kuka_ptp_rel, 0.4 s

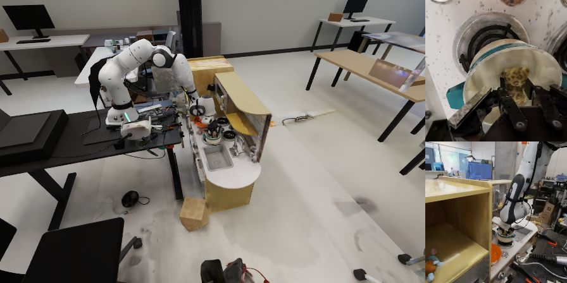R joints -5 60 -9 -104 1 173 77, 612 -169 43, 14 -14 -98, 99 7 14, 35. Camera 339 -1246 999, 17 72 -67, 97 -23 0

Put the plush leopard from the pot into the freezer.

PTP_REL {A1 1.45, A2 -10.41, A3 -0.60, A4 -9.26, A5 -0.37, A6 -1.01, A7 -0.94}
GRIP(0.1)
